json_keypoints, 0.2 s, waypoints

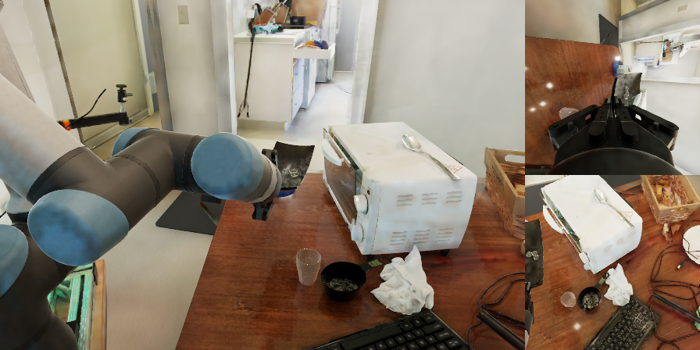R 451 92 206, 47 69 -56, 33 45 83, 6. Camera 231 -472 542, 30 84 -45, 94 -34 -1
{"arm": {"points": [394.4, 9.5, 272.8, 446.7, 85.9, 195.4, 455.2, 97.6, 217.0]}}

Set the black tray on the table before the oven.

{"arm": {"points": [399.3, 26.5, 194.5, 452.7, 104.5, 120.0, 459.1, 113.5, 136.6]}}
